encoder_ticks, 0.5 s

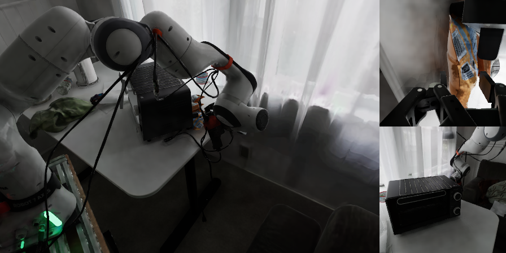R joints -2 57 -13 -86 73 101 -53, 651 76 32, 3 87 -49, 1 49 87, 46. Camera 149 -568 646, 42 66 -62, 81 -58 -7
2024,2702,1902,1075,2876,3202,1440,46

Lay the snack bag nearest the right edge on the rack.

2039,2690,1907,1052,2880,3221,1440,47
